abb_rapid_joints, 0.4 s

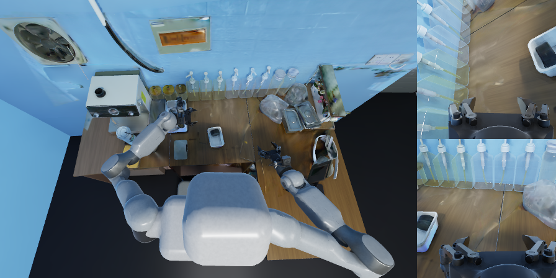R joints 35 -21 -101 128 71 -8 10, 416 -340 213, 79 21 -58, 25 -97 0, 89. L joints 9 -49 34 -82 4 13 39, 633 84 156, 49 -53 -70, -82 -1 -57, 74. Camera 44 -6 1276, 35 1 -94, 1 -100 0
T_ROB_R: MoveAbsJ [34.6,-21.1,-101.3,128.3,70.6,-8.4,10.0], vmax, fine, tool0;
T_ROB_R: g_MoveTo 89.4;
T_ROB_L: MoveAbsJ [9.5,-49.4,33.6,-81.9,3.5,13.2,38.7], vmax, fine, tool0;
T_ROB_L: g_MoveTo 74.1;

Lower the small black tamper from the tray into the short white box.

T_ROB_L: MoveAbsJ [21.6,-50.2,15.8,-79.1,-13.5,24.3,24.8], vmax, fine, tool0;
T_ROB_L: g_MoveTo 74.2;
